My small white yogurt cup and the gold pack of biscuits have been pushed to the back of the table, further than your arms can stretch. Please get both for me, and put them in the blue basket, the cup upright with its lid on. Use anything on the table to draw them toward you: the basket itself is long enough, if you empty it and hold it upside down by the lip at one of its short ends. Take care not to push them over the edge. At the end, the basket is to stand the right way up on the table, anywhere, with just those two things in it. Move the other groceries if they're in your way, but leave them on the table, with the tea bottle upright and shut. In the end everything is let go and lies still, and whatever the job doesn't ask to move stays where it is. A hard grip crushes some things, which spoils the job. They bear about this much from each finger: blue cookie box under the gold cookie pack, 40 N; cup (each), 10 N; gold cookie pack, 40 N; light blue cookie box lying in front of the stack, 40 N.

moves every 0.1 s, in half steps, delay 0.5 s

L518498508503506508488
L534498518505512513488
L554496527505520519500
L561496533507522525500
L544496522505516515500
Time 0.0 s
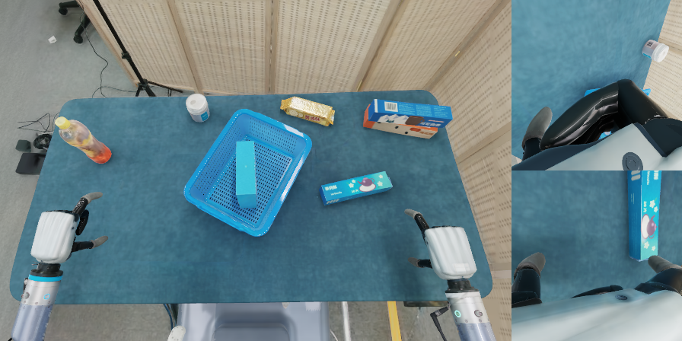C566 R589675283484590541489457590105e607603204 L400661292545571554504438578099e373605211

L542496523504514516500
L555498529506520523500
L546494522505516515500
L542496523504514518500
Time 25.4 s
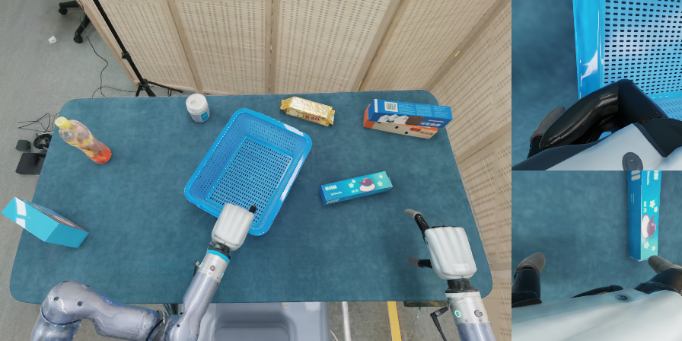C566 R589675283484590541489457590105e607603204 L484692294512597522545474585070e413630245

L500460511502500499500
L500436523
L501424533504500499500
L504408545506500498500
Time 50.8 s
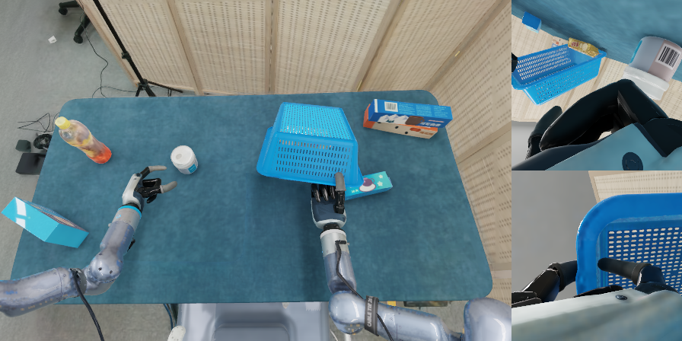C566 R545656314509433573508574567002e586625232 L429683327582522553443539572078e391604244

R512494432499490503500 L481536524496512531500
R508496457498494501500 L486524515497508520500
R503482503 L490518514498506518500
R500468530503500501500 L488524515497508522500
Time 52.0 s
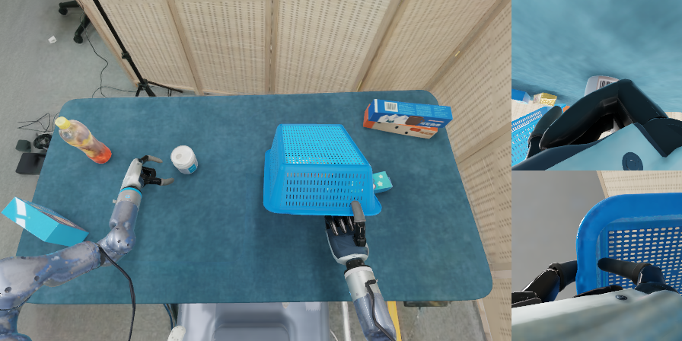C566 R549649299501433574500574567002e598616220 L421697337571559538443517580078e404607252

R498482507503500503500 L497506503
R498482507 L497508503499502504500
R498486505 L498506501
R497492503
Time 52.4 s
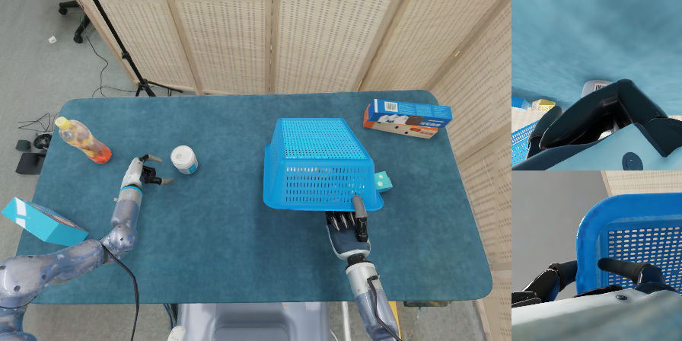C566 R549645300501432573501573568002e599614221 L421698338569562537443515581078e406608253

R496496501
R496496501
R496496501
R496496501
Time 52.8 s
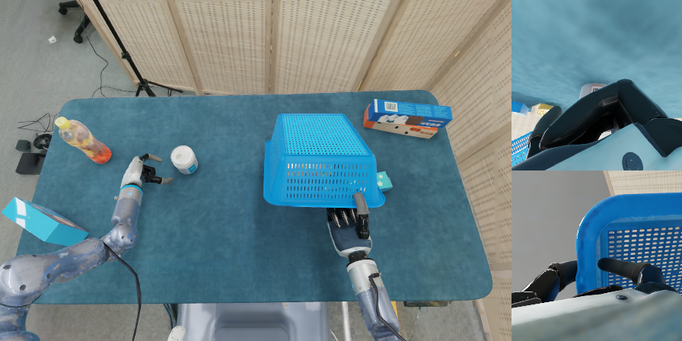C566 R549643301501431572500572569002e599613221 L420699338568564536443514581078e407608253

hold
hold
hold
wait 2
R497494503503496490500 L516512509
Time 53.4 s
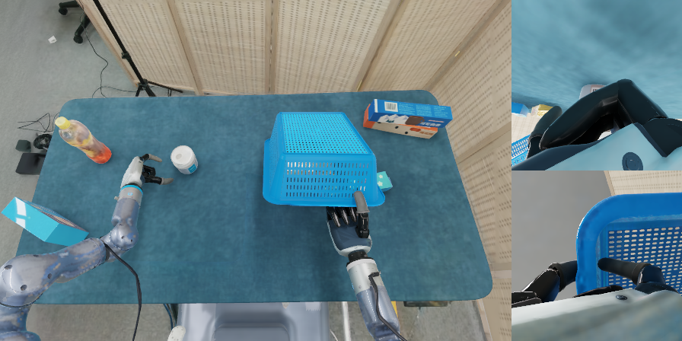C566 R549642302502431572500572569002e599613222 L420699338568564536444514581078e408610253

R492490507506494481500 L530524519
R489484510506490470500 L540526524
R485482512506488464500 L539520524
R486480514506488464500 L534510524
R488480513506486464500 L532506523
R488480513506486464500 L529500521
R488480513506488464500 L530500519
R486480514506488464500 L519498510502500499495
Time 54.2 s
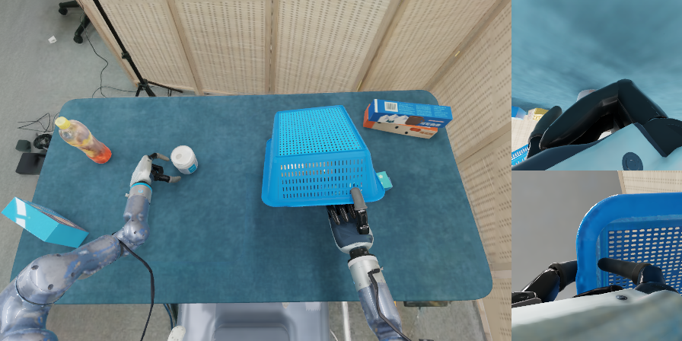C566 R546639303483429568508568573002e599609225 L426704343567564536443514581078e414614254

R488480513508488463500 L508498504502500499495
R486480514508486463500 L499498503500500500491
R488480515506486464500 L500500500499500498491
R488478515506488464500 L500498500500500500491
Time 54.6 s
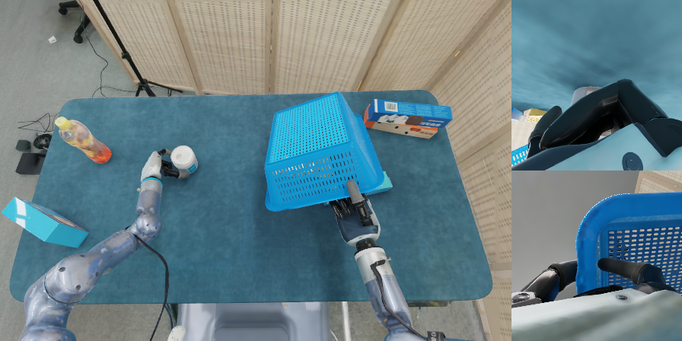C566 R543635306459434562518561577002e598600228 L432705347567564536444514581078e420617255

R488480515507488461500 L498498501500500500491
R488480515506488464500 L498500501500498500491
R490478514506488464500 L500500500500500500491
R490476514508488463500 L500500500500500500491
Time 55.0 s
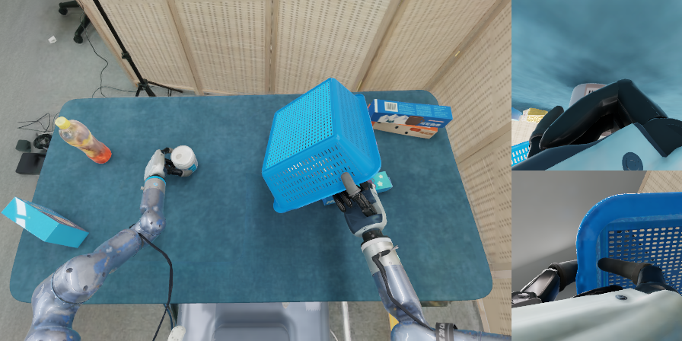C566 R539631308439443555524553581002e597592231 L433705347568564536444514582073e422618255

R489478517508488463500 L500500500500500500491
R489478517508488463500 L498500501500500500491
R491476516506488464500 L498500501500500500495
R491476516506490464500 L497478499500500500495
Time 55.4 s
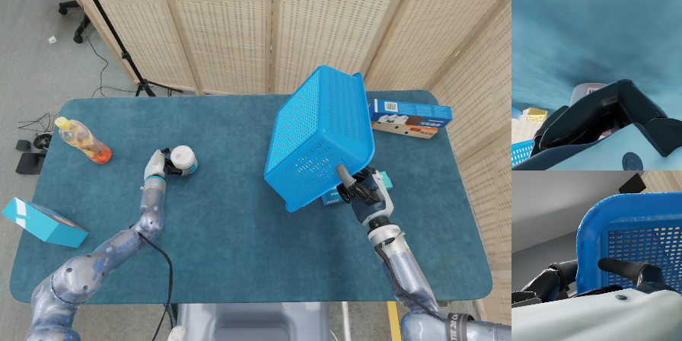C566 R535626311419462544529541587002e594579233 L433705347568564536444514582059e422618255

R492476518508490463500e483456487 L499454498500500500495
R491476516507490468500e485462486 L495434493502504499506
R493476515506490470500 L494428483502510499500
R496482512505492477500 L491448482500508500500
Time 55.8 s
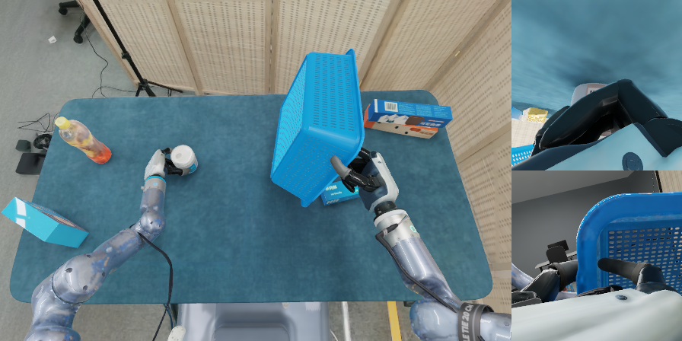C566 R532622314407483534528528592002e590568232 L433705347568564536444514582058e420616255

R500488511505494479500 L488454472500510500500
R499492509506494476500 L487452458500516500500
R499490509507494478500 L481454458500514500500
R501494504507492478500 L478454457500514500500
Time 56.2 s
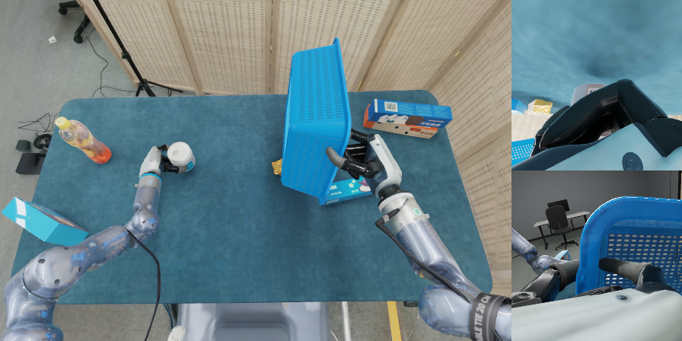C566 R528618316403506525526517595002e586560230 L433694345569564533447514584058e414607256

R503500501508492476500 L482452451500518500500
R501502502506492476500 L479456454500516500500
R501504497507492478500 L479456454499516498500
R502508493508490476500 L481452452499518498500
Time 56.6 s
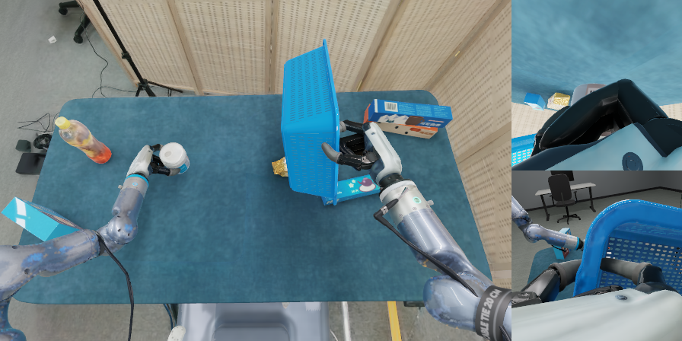C566 R527616317404518520522511597002e583556229 L431686339572564527454514588058e406596255

R504510494507492478500 L480458456500514500500
R504520488510488475500 L481462460500512500500
R503532480513484470500 L486464460500514500500
R505544473513484470500 L488478479500508500500
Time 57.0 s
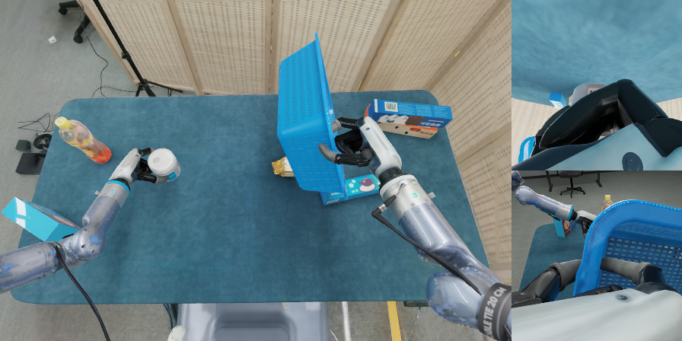C566 R525617316407535513515502599002e582554228 L427676328575564517467514593058e394586247

R507548468513484472500 L494494494
R507550468513482472500
R507552468513482470500
R507552468513482470500
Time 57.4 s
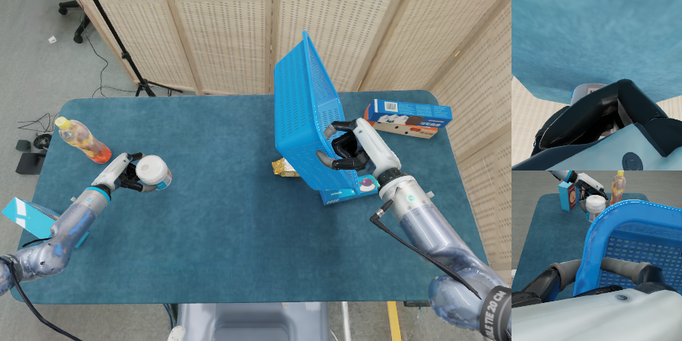C566 R524621313415552507504492600002e582554229 L424667319576564508478514597058e387579239

R507550466513484470500
R507550466513484470500
R505550466513482472500
R505552466513482472500
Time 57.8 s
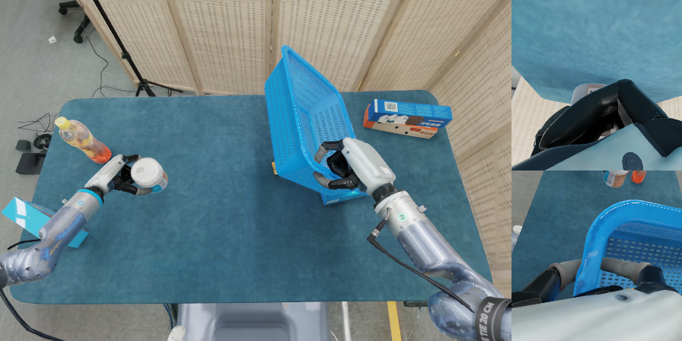C566 R524630306426567502489484598002e583557230 L423667318576564508479514597058e385578237

R504552464513482472500
R503554461511482473500
R500556458511482473500
R501534472507490485500
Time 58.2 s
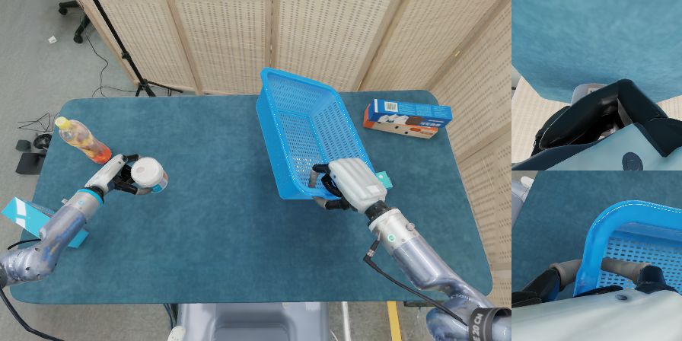C566 R524642298445584501468479592002e585562233 L423667318577564508479514597058e385578237

R494532470505492490500
R492542460511490483500
R486550450509488484500
R484548450507488489500
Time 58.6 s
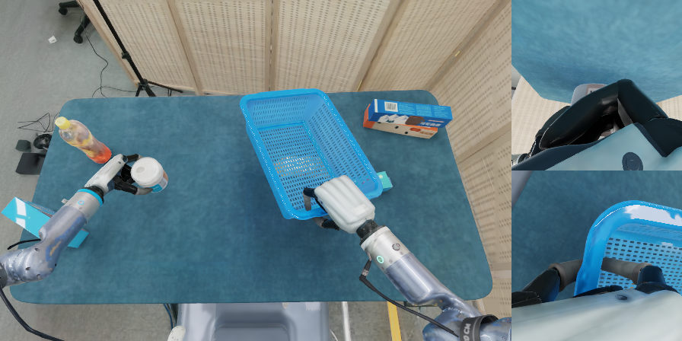C566 R524651291462593503452478585002e586568236 L423667318577564508479514597057e385578237

R482546451507488491500
R481548447507490491500
R487532464503494497500
R484530461502494499500
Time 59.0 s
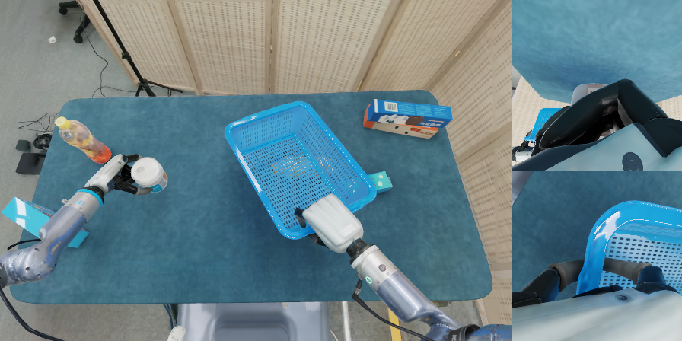C566 R521659284473596507442479579002e587576239 L423667318577564508479514597057e385578237

R483534459507492495500
R481538454503492497500
R487530464503496497500
R493518479
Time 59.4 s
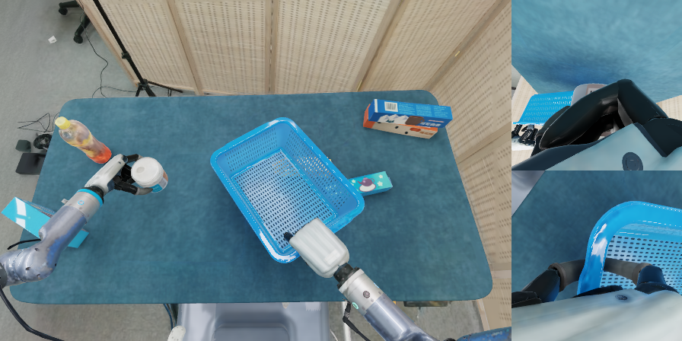C566 R517669273479597510434479572002e588590242 L423667318577564508479514597057e385578237

R494516483502498499500
R496516484
R496516482501496497500
R497512486
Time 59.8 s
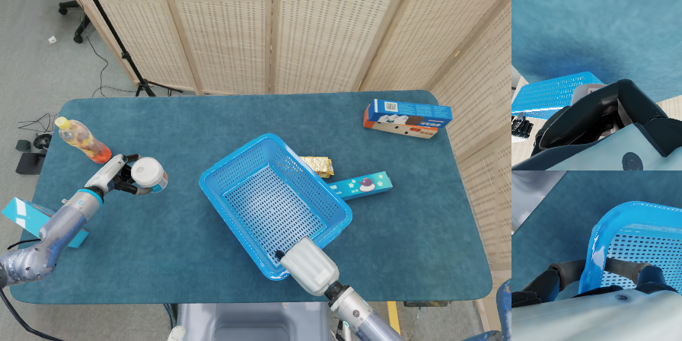C566 R513674266482597513430478567002e588599241 L423667318577564508479514597057e385578237

R498510488e507516489
R498510488502498499500e506518487
R497510491
R496512489
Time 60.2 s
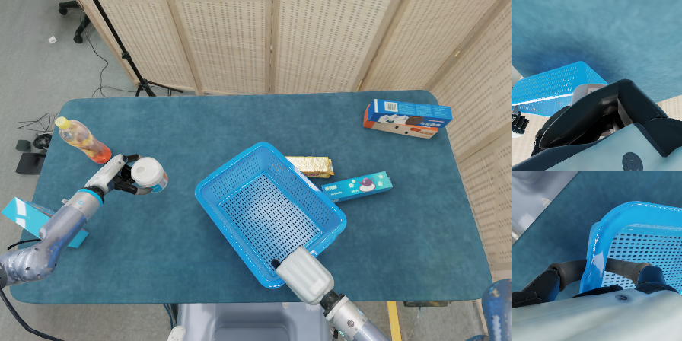C566 R511677262482597514428477565002e588606240 L423667318577564508479514597057e385578237

R501510491
R502506493
R505506496
R505506496
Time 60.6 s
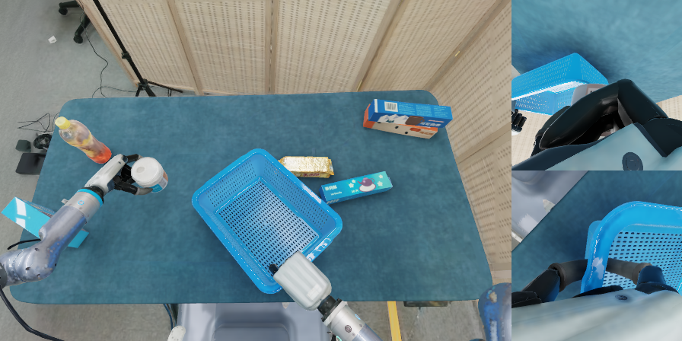C566 R510679260482597515427476564002e588609239 L423667318577564508479514597057e385578237

R503506497
R503506497
R503504497
R504504499
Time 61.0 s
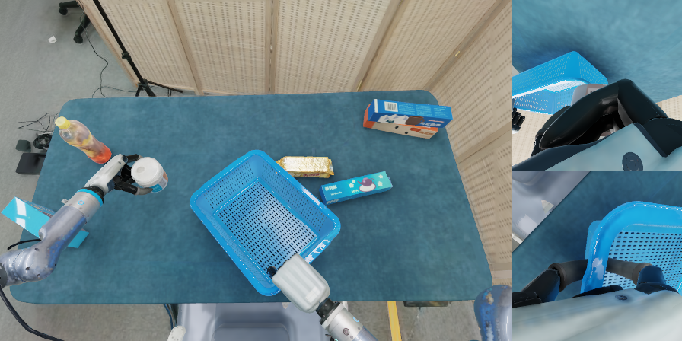C566 R510680259482597515427476564002e588610239 L423667318577564508479514597057e385578237

R502504499
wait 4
R496518499506490498500
R490536497509482497500
R485544495510480499500
R483546495508482499500
R489538498506488498500
R493530498502494499500
R495514498 L521504488500510500500
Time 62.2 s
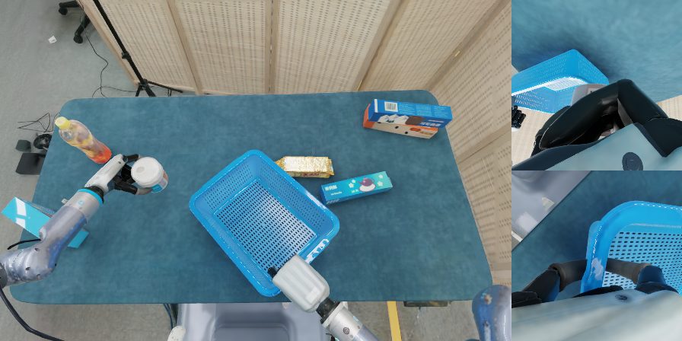C566 R510684259483597517423476559002e587612239 L423667318577564508479514597057e385578237

R497504497 L544506476500518500500
R497498499502500499540 L558512466500522500500
R497498499502500499540 L564514464498526501500
R498498501501500502540 L560514466497526499500
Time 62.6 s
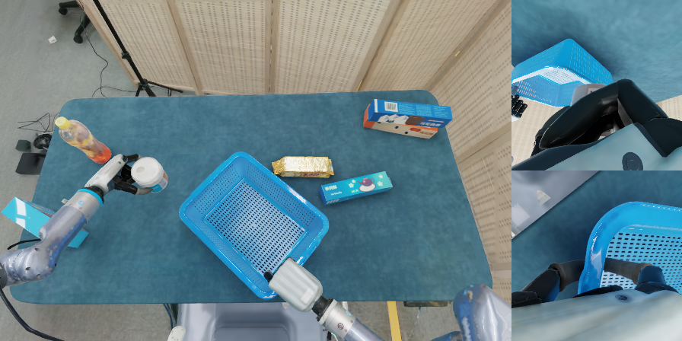C566 R508692259482596519419474552002e585616239 L423667318577564508479514597057e385578236

R500498500501500502535 L561512468499524498500
R500498500500500500523 L560514466500524500500
R500500500500500500510 L560510466499524498500
L560510466497526499500
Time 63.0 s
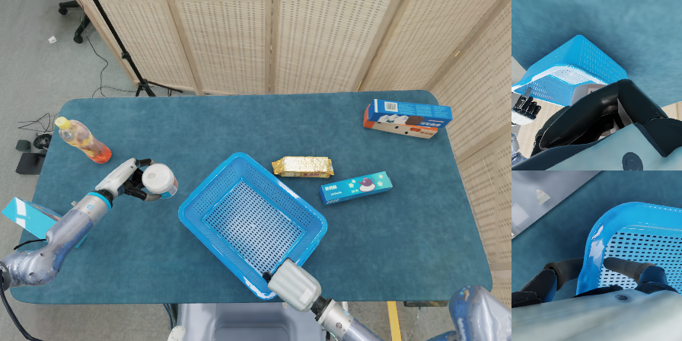C566 R508693258482596519418474552023e584618239 L432668314576565498492513599057e384579236

L560512466498526501500
L556508472500524500500
R503480497 L559506470499526498500
R506462494 L561506469500526500500
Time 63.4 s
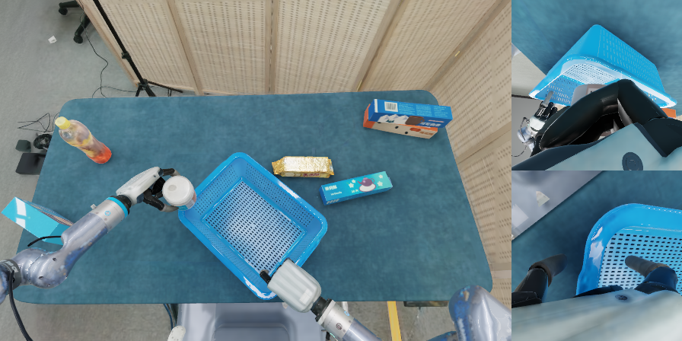C566 R507692258481596519419474552062e584618239 L446670306574564482513513598057e384583237

R507460495 L552510473500522500500
R512454509500504500523 L556504473499526498500
R518442521503506501523 L560504472500528500500
R517450524503506501512 L551504477503524503500
